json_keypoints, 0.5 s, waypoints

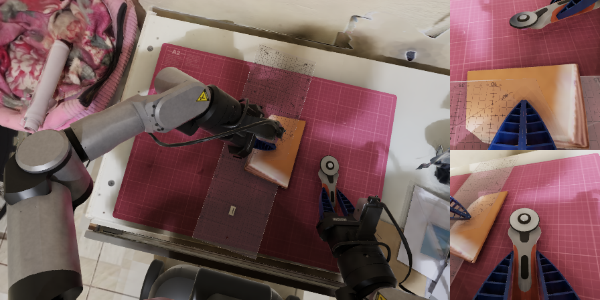R 325 -167 35, 76 30 -57, 18 -95 -25, 28. L 406 -13 23, -7 -72 -69, -99 11 -1, 0. Camera 194 53 891, 20 4 -98, 23 -97 1
{"right": {"points": [232.9, -202.7, 103.3, 320.3, -144.3, 40.6, 329.1, -189.8, 28.7]}, "left": {"points": [414.9, 73.4, 106.3, 396.2, -11.5, 23.0, 416.1, -13.6, 23.1]}}

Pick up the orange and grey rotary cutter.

{"right": {"points": [278.0, -162.6, 169.8, 339.8, -99.4, 88.1, 335.1, -114.2, 75.5]}}
